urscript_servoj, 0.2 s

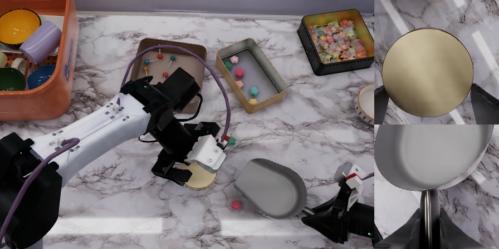R joints -34 76 31 -63 -63 -89, 173 -256 74, 37 82 -44, 79 -53 -31, 15. L joints -39 113 89 -56 42 76, 264 -9 90, -32 -59 -74, -88 47 1, 82. Camera -5 -1 849, 44 1 -90, 4 -100 1
servoj([-0.5884, 1.3202, 0.5483, -1.0916, -1.1021, -1.5546]) # right
rq_move(211) # right
servoj([-0.6788, 1.9770, 1.5507, -0.9762, 0.7366, 1.3215]) # left
rq_move(8) # left

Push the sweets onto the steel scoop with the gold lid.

servoj([-0.7589, 1.4978, 0.5265, -1.3144, -0.9949, -1.9745]) # right
rq_move(255) # right
servoj([-0.7231, 2.0560, 1.6110, -0.9578, 0.7217, 1.3092]) # left
rq_move(129) # left
